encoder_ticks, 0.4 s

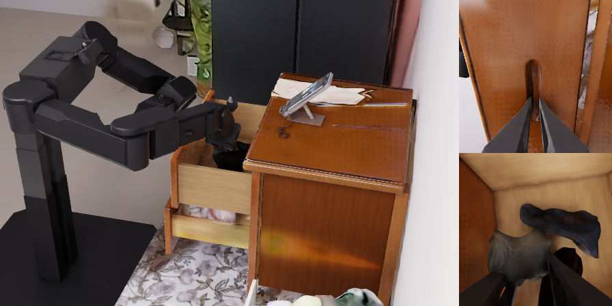R joints -93 23 99 -83 -91 20 56, 600 12 362, 8 44 -90, 98 -17 0, 40. L joints 44 -27 -76 129 -30 -19 -81, 493 21 354, 97 -22 -14, -13 4 -99, 14. Torso joints 168. Base. Camera 1046 -1724 1509, -20 81 -55, 97 24 0
988,2309,3176,1107,1014,2280,2680,40,2549,1741,1182,3517,1706,1835,1127,14,168,0,0,2048

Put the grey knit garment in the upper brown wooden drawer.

993,2314,3174,1097,1017,2276,2681,0,2549,1741,1182,3517,1707,1835,1128,25,168,0,0,2048
